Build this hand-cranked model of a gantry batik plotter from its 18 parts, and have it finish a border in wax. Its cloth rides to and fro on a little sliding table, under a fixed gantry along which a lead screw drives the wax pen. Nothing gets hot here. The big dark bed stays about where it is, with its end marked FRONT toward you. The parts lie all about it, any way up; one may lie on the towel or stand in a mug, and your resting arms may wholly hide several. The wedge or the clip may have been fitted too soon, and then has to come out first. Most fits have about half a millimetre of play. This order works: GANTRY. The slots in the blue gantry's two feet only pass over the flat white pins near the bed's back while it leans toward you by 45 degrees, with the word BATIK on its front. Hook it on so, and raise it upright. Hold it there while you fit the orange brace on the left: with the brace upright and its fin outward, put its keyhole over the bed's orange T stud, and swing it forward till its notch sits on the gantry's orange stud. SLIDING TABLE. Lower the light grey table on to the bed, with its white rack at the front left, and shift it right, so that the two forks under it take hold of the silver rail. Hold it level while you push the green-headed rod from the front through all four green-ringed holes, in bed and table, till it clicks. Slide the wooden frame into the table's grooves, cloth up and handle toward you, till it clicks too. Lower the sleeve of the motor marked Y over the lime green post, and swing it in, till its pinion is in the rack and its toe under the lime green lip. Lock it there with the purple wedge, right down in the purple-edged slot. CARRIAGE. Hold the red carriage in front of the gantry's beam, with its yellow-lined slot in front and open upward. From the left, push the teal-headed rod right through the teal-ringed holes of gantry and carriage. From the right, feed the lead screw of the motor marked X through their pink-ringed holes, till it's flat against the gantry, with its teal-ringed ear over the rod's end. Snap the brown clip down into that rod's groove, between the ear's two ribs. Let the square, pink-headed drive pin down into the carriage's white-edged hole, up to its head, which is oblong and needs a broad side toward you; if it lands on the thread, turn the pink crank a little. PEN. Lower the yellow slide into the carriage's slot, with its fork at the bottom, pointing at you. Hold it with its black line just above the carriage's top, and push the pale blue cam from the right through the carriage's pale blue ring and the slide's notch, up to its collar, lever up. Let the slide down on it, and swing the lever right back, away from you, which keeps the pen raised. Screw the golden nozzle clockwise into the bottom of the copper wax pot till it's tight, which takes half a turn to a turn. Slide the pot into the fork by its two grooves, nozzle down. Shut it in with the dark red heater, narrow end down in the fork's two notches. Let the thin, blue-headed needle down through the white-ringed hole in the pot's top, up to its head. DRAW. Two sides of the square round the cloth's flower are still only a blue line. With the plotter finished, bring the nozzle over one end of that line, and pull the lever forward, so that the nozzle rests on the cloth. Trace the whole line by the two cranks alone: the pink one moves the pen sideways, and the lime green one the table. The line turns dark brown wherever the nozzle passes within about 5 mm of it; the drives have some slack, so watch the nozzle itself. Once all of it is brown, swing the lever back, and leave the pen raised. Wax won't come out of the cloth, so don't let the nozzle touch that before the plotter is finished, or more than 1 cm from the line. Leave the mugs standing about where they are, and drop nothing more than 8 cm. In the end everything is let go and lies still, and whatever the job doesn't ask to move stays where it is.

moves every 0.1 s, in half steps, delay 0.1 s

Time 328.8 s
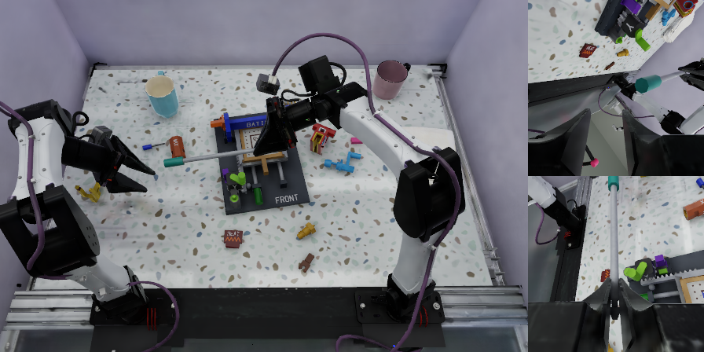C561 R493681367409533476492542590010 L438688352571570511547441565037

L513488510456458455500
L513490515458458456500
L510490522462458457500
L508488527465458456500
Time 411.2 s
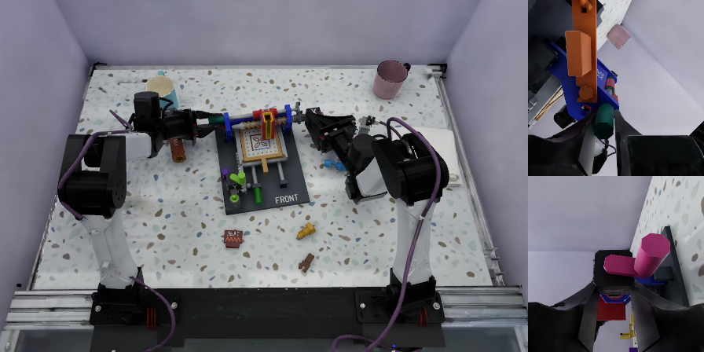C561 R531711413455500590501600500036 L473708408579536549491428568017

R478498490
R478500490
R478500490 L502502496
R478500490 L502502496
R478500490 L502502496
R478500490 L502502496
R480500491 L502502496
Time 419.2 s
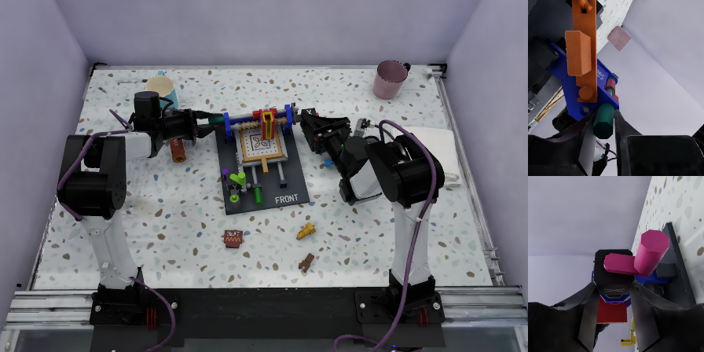C561 R527711412459501591501600499036 L472708408579537550492427568018

R506502511500496500490
R508488512503496499490
R505498504500498496490
R502508494496500494490
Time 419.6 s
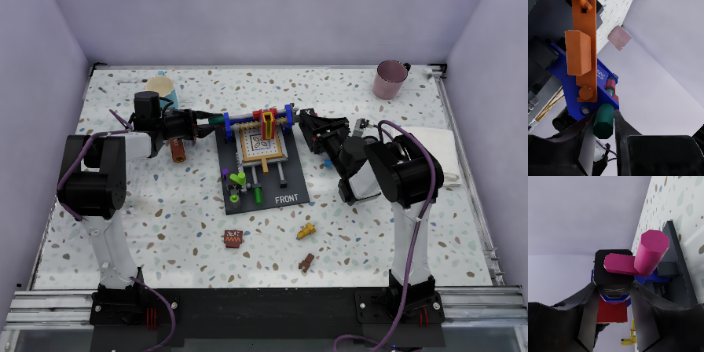C561 R527711412459501591501600499036 L472708408579537549492427568018

R503506493
R505504493498504495490
R502510490496504498490
R499516487497502503490
R502508496498500504490
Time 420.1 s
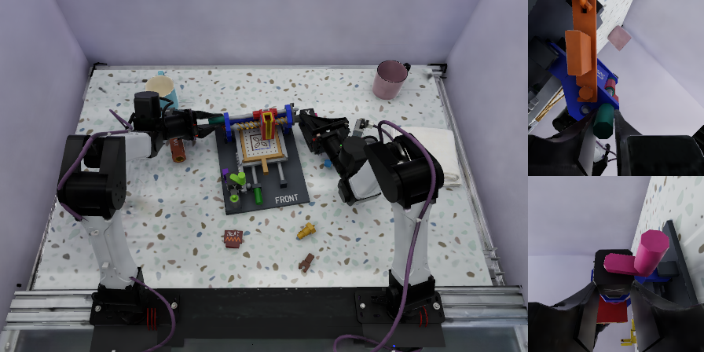C561 R527711412460501592501600499036 L473708408579537549492427568018

R504502506502498505490
R503494508504498502490
R500486509504498500490
R499492506
R499498502502498501490
R499500502
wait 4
R497500501
hold
R494500499
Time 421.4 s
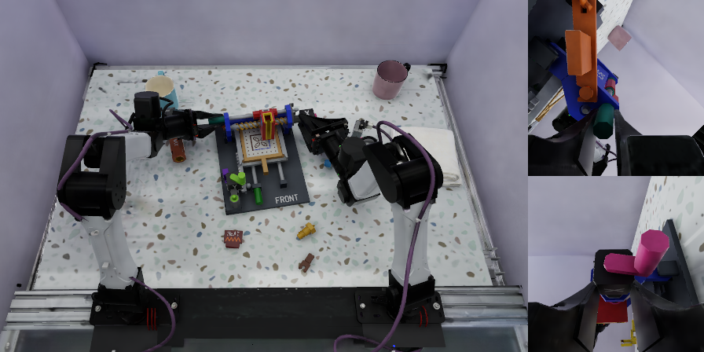C561 R527711412460501592501600499036 L473708408579537549492427568018

R492500499
R492500499
R490500498
R490500498
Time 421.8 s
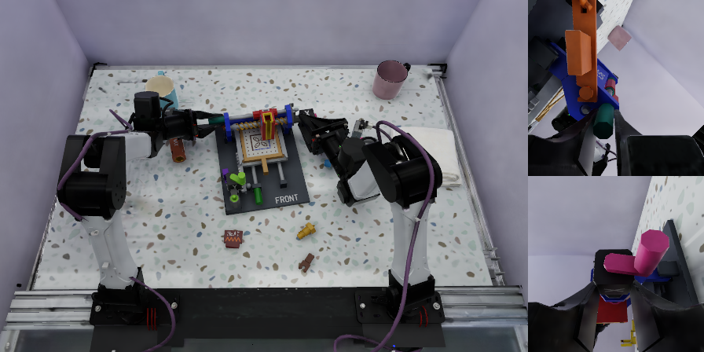C561 R527711412460500592501600500036 L472708408579537549492427568018

R490500498
R490500498
R490500498
R490500498
R492500499
R492500499
R492500499
R492500499
R492500499
R492500499
R492500499
R492500499
R492500499497500501535 L501500498497500497516
R492500499497500501535 L501500498497500497516
R492500499497500501533 L501500498497500497515
R511510500 L500494504
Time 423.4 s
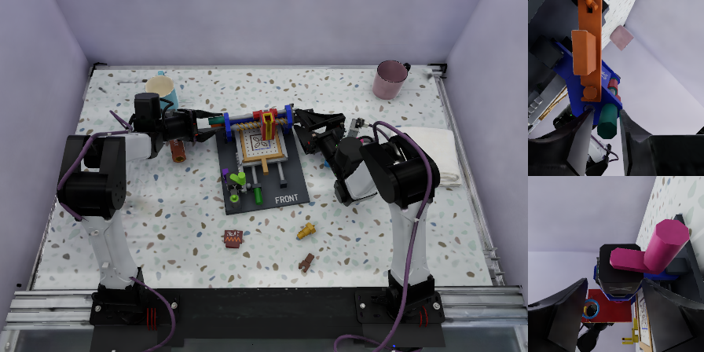C561 R522709412457498590500600502070 L473709407579538548493428569032

R523516501494504499500 L500492509
R522516501494504499500 L500490509
R518516499494504499500 L500490511
R514520497492502499500 L501492507502500496500
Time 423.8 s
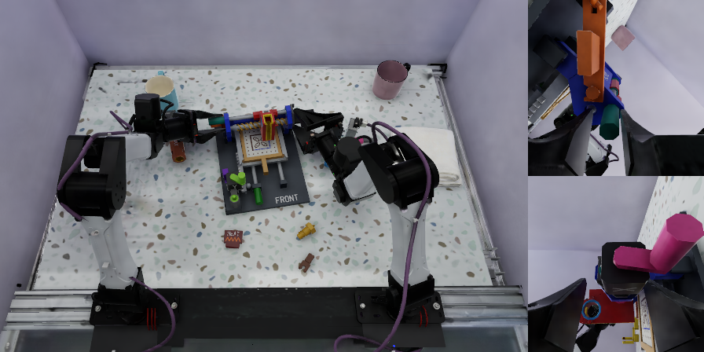C561 R523709412458498591500600502070 L473709407579538548493428569032

R507522494490500498500 L502492501502502496500
R523534482479498498500 L475492493501502498500
R540546467469498497500 L447492486502500501500
R542540468470498498500 L445490487
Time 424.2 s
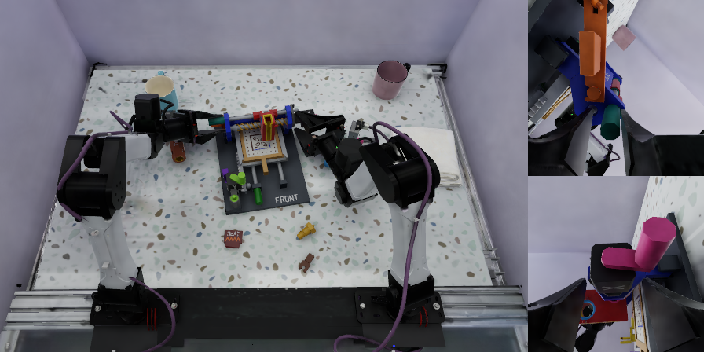C561 R526714410458504591501600496070 L473709406579539548495427568033

R538516462472496494500 L441474476506496507500
R525490457475490493500 L442464468509494515500
R522466433481482488500 L462446451521496522500
R524442419492474483500 L484430447531496529500
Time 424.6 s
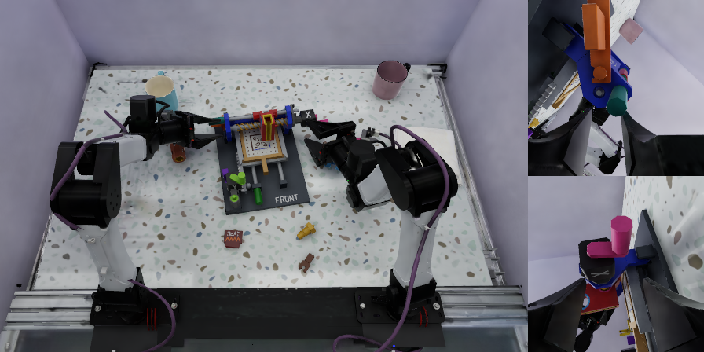C561 R533711403456516588504599484070 L472706395579543543505424565034

R520438415504470482500 L493424462542494529500
R513446416506466481500 L496428474546492531500
R505466424505468483500 L486448492541488527500
R502472425503466484500 L478466499536484527500
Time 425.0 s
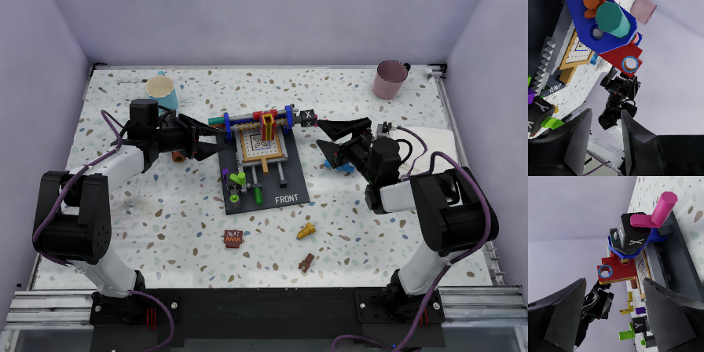C561 R537699392447514584512599491070 L477697383577545545521416549034

R502466420505466485500 L480470500535482524500
R502464425506468485500 L481468503536482522500
R503454427510470487500 L482464505537482520500
R504452432510470487500 L480464511539482521500
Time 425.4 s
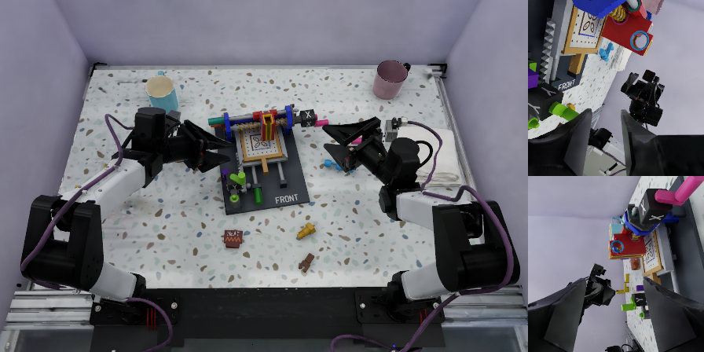C561 R539689383438510578517598501070 L481697374574548548533413537034

R505452434510470487500 L482468512537480520500
R502464446507474490500 L478470521532480516500
R502458446507474488500 L480470522533478514500
R503448447509474489500 L482472521535478515500
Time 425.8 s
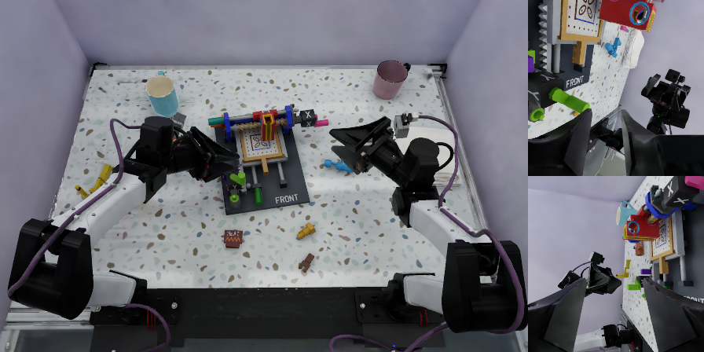C561 R541682376431509572521597508070 L484697368570550551543414526034

R509430440514472489500 L486472511536480518500
R504440451515478491500 L483466525532478512500
R505442454515480491500 L480464531533478510500
R507442459515484491500 L483468530535476511500
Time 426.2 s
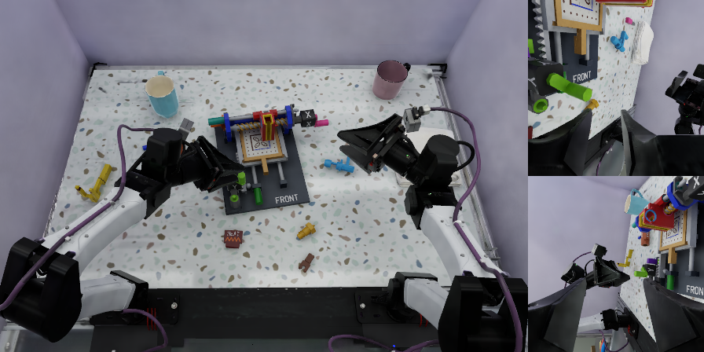C561 R542673369426506567523596518070 L486696362568551553551415515034

R516428459517486490500 L488472517536478513500
R513434466517488490500 L487464525534478508500
R502458475512490492500 L490462522539478510500
R496488485502492496500 L496468514543478517500
